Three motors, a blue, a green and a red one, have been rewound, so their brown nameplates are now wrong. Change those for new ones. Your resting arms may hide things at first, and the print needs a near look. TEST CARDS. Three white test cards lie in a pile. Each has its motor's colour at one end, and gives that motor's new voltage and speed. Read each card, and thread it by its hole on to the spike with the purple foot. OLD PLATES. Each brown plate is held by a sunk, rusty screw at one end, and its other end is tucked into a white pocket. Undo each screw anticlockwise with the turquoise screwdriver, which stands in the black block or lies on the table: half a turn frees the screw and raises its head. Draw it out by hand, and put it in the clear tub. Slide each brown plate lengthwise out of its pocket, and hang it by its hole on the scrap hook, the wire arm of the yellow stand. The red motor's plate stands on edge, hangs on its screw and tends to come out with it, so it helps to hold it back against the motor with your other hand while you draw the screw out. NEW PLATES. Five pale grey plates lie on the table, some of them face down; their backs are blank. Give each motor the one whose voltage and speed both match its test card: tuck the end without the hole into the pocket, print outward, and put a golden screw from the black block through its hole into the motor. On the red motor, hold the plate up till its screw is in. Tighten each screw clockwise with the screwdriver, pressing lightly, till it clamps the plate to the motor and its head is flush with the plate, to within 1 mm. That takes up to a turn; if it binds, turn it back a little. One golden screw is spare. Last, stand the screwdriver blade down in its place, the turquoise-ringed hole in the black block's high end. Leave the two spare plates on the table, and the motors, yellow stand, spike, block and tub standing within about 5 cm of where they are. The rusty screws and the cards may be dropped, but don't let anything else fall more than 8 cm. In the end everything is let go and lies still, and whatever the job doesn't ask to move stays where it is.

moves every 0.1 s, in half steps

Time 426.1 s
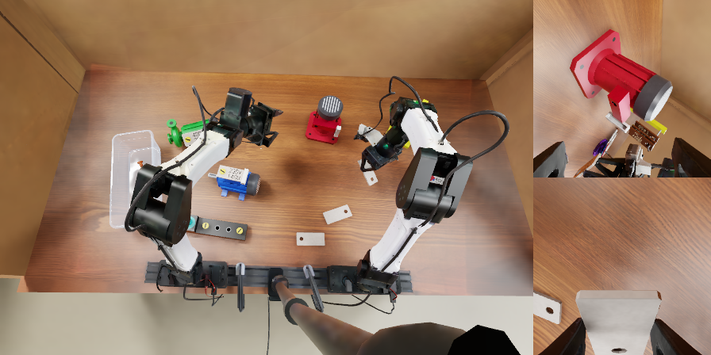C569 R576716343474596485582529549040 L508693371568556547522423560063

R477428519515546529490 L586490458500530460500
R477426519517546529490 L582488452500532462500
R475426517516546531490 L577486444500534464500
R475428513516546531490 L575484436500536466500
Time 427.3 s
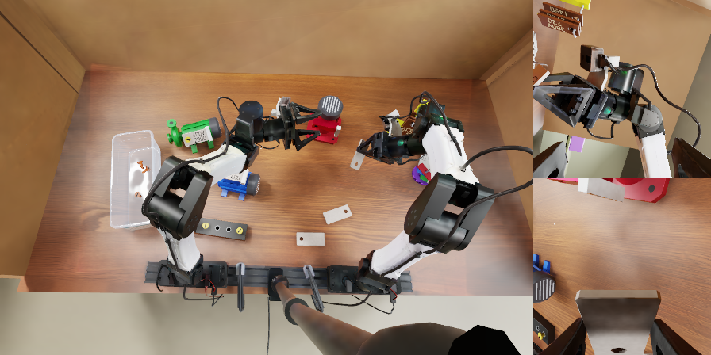C569 R568699350439575526577563498040 L534670356599501517496405530063

R472438495504544536490 L512530461488516501500
R474438493504544538490 L510528467490512502500
R474440493502544538490 L511528469492512502500
R474442491500544540490 L511526471492510502500
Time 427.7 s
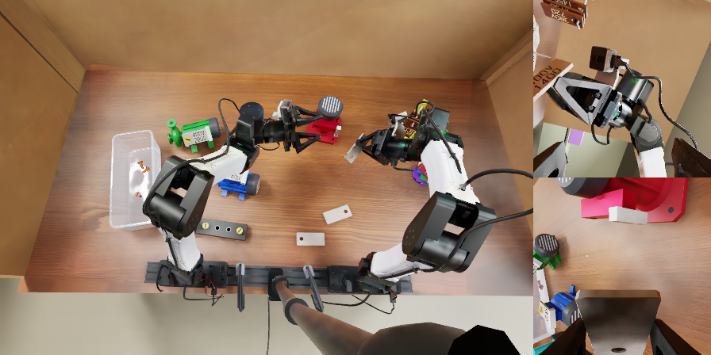C569 R565693351437564543565574485039 L534672354599502513497405532063

R471442489500544540490 L509520476494508500500
R469444487498542540490 L505512486496506500500
R469448485496542542490 L502506494
R467452486494540542490
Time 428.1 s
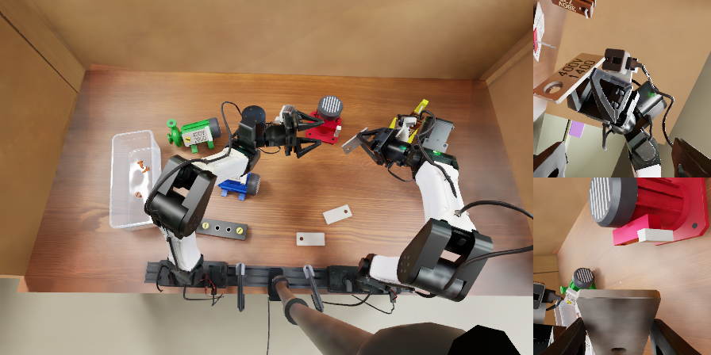C569 R563686353439551561548585476039 L535674351599502510499406535063

R465456486492540542490
R467458486492540542490
R475464487492540538490
R483472489492540532490
